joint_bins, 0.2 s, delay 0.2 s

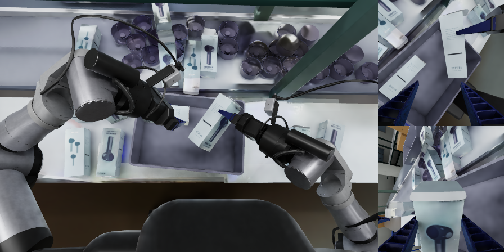R joints -1 -51 8 -134 -59 47 -30, 378 -132 209, 64 56 -53, -12 -60 -79, 68. L joints -60 54 -32 -114 88 81 74, 361 31 282, 10 -57 -82, -78 -56 29, 75. Camera 167 11 884, 25 -3 -97, 0 -100 3

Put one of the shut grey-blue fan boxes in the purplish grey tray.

133 149 135 125 151 123 133 158 128 128 128 128 128 128 128 188
